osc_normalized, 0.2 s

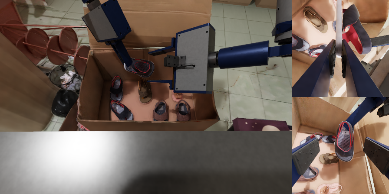R 398 -24 282, 35 73 -59, 88 -4 48, 79. L 440 64 260, -37 -41 -84, -54 -63 55, 8. Base. Head 0 63. Camera 119 0 628, 45 0 -89, 0 -100 0

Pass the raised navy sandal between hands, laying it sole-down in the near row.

[0.000, 0.000, 0.000, 0.000, 0.000, 0.000, -0.84, -0.039, -0.049, 0.015, 0.074, 0.113, 0.119, 1.00, 0.000, 0.000, 0.000, 0.000, 0.000]
